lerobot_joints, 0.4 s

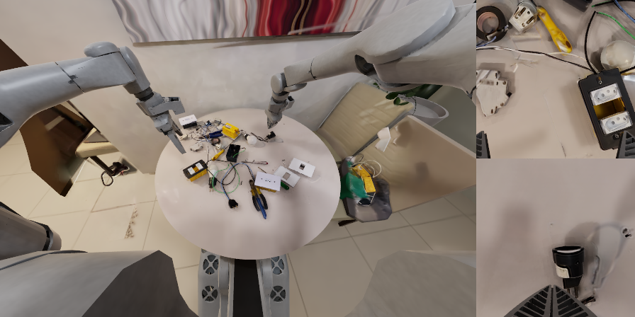R joints 54 -13 -144 -59 -144 8 -42, 728 -170 102, 35 -4 -94, -85 -44 -30, 0. L joints -30 70 79 -107 -12 57 -78, 517 302 173, 6 -16 -98, -94 -35 0, 119. Base. Head 0 51. Camera 46 25 625, 63 0 -77, 0 -100 -1
{"right_j1.pos": 54.1, "right_j2.pos": -12.6, "right_j3.pos": -143.6, "right_j4.pos": -59.1, "right_j5.pos": -144.4, "right_j6.pos": 8.1, "right_j7.pos": -41.9, "right_grip.pos": 0, "left_j1.pos": -29.6, "left_j2.pos": 69.5, "left_j3.pos": 79.4, "left_j4.pos": -107.1, "left_j5.pos": -12.1, "left_j6.pos": 56.6, "left_j7.pos": -77.9, "left_grip.pos": 99, "forward.pos": 0.0, "left.pos": 0.0, "turn_left.pos": 0.0, "pan.pos": 0.0, "tilt.pos": 51.0}

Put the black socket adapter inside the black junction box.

{"right_j1.pos": 54.1, "right_j2.pos": -12.6, "right_j3.pos": -143.6, "right_j4.pos": -59.1, "right_j5.pos": -144.4, "right_j6.pos": 8.2, "right_j7.pos": -41.8, "right_grip.pos": 0, "left_j1.pos": -29.6, "left_j2.pos": 69.5, "left_j3.pos": 79.4, "left_j4.pos": -107.1, "left_j5.pos": -12.1, "left_j6.pos": 56.6, "left_j7.pos": -77.9, "left_grip.pos": 99, "forward.pos": 14.3, "left.pos": 0.0, "turn_left.pos": 0.0, "pan.pos": 0.0, "tilt.pos": 50.9}
